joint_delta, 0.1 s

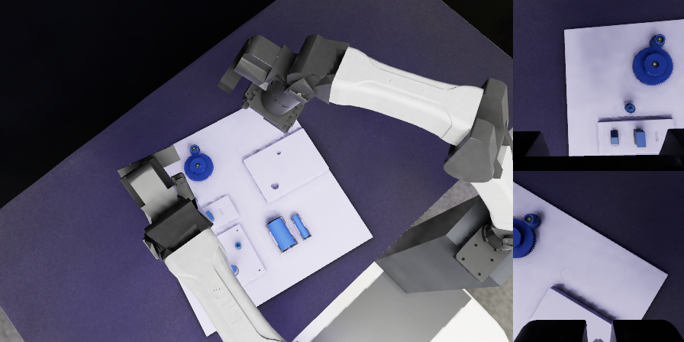R joints 23 132 127 -65 2 5, 452 -62 108, 32 10 -94, 30 -95 0, 0. L joints -7 112 93 -46 1 9, 431 205 106, 42 -7 -90, -26 -96 -5, 32. Camera 236 198 880, 22 -20 -95, -68 -73 0

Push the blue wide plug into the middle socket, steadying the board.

R547358372514526592536 L600489590310577705501
